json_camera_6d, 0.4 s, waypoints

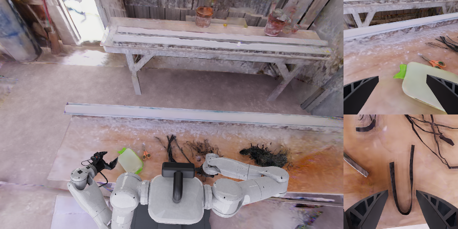R 217 416 1249, -3 53 85, 98 18 -8, 47. L -384 262 1172, 36 -29 89, 90 38 -24, 90. Camera 1290, 2 -53 -85
{"right": {"position": [0.217, 0.416, 1.249], "rotation": [0.197, -0.827, 0.526, 0.980, 0.184, -0.077], "gripper": 0.047}, "left": {"position": [-0.384, 0.262, 1.172], "rotation": [0.264, -0.880, -0.394, 0.896, 0.375, -0.237], "gripper": 0.090}}

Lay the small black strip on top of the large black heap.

{"right": {"position": [0.217, 0.419, 1.253], "rotation": [0.198, -0.822, 0.534, 0.980, 0.184, -0.080], "gripper": 0.003}, "left": {"position": [-0.384, 0.262, 1.172], "rotation": [0.264, -0.880, -0.394, 0.896, 0.375, -0.237], "gripper": 0.090}}
